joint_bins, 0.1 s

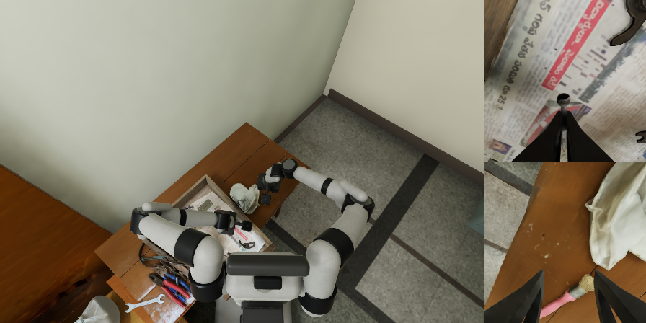R joints -59 35 -70 -94 -34 -27 -70, 418 -48 134, 0 0 -100, 19 98 0, 43. L joints -59 51 -101 -121 4 51 -27, 260 129 51, 5 -3 -100, -98 18 -5, 4. Camera -95 44 1244, 51 2 -86, 2 -100 -1

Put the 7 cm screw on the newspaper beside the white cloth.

128 128 128 128 128 128 128 125 121 126 123 140 111 100 122 0
